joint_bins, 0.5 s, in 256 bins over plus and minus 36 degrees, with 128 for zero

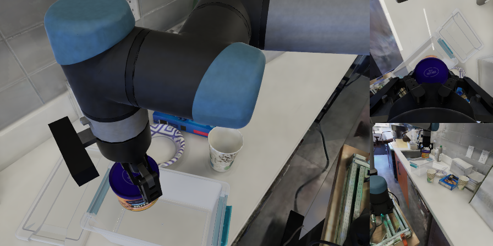R joints -151 -80 88 -98 -90 -53, 432 388 208, 0 0 -100, 99 -15 0, 81. Camera 223 471 607, 46 -44 -77, -69 -72 0

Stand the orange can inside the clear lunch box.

128 128 128 129 127 129 123
